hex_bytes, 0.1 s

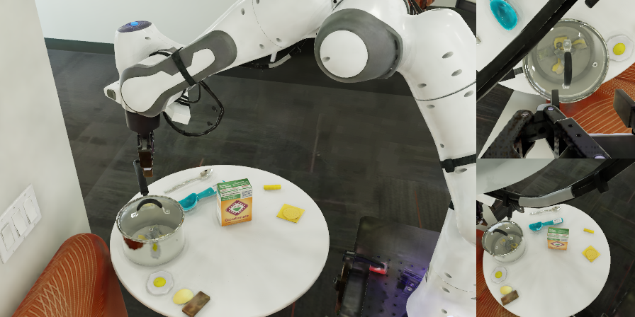R -213 699 924, -2 100 0, 13 0 -99, 59. Camera 973, 0 59 81, 100 0 0

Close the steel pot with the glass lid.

7FE801809800800800535
